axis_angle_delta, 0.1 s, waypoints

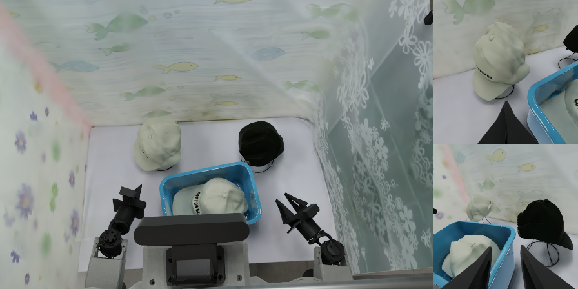R 308 -259 282, 81 58 -8, 56 -81 -17, 35. L 370 205 250, 87 -29 -40, -33 -94 -2, 0. Camera 70 -33 1408, 36 -2 -93, -4 -100 0

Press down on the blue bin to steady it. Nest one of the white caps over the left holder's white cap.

right position: -1.0 6.9 -1.2; rotation: -0.35 -0.44 0.83 22.0; gripper: 3.5
left position: -2.6 -2.2 -0.1; rotation: 0.05 0.14 -0.99 8.0
